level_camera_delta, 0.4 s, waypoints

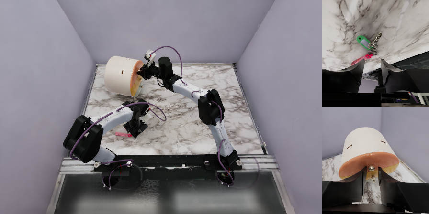R -123 634 614, -87 6 49, 49 1 87, 34. L -167 816 279, -3 100 -3, 71 0 -70, 50. Camera 852, 0 87 49, 100 0 0

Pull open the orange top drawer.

R499502500500500500501 L503495506501500499499
